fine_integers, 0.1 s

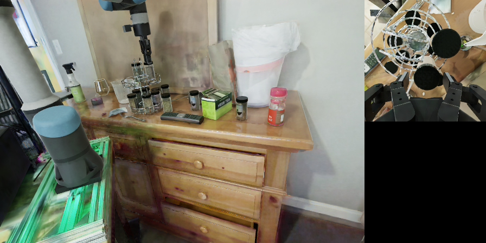R 352 335 244, 0 1 -100, -5 100 1, 56. Camera 224 -609 355, 24 86 -44, 94 -32 -12
35162,33488,24374,773,-31391,-81,5605

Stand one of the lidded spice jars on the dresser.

35144,33632,23007,817,-31384,-88,5595
